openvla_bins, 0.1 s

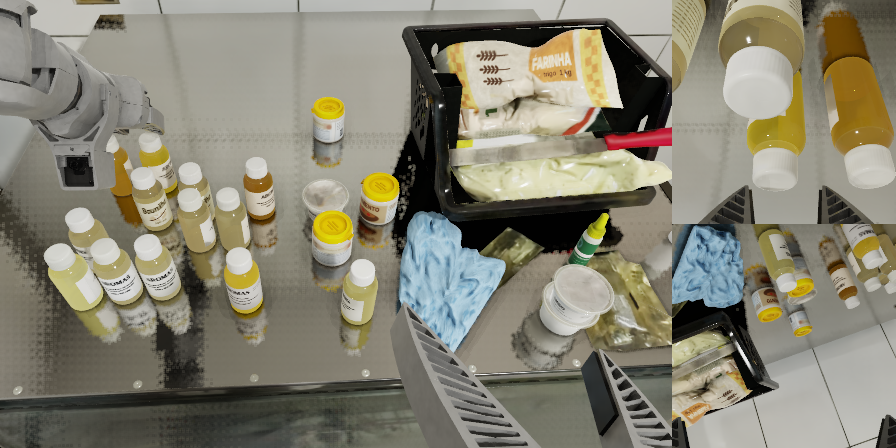R 99 73 275, -9 -44 89, -94 -25 -22, 119. L -280 -140 680, -7 -5 100, -100 2 -7, 41. Camera 547, 4 -66 -75

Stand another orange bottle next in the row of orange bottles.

128 128 128 128 128 128 252 128 126 125 128 128 128 90
